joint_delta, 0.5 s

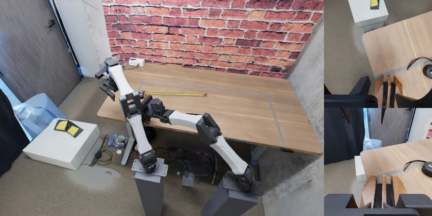R joints 63 148 123 4 -7 -1, 305 383 74, 31 88 -35, 94 -34 -2, 24. L joints 39 125 141 -88 -11 -30, 329 526 202, 11 32 -94, 94 -35 -1, 73. Camera -404 101 946, 67 13 -73, 19 -98 0

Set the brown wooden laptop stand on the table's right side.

R489527512504541494500 L500500500500500500501
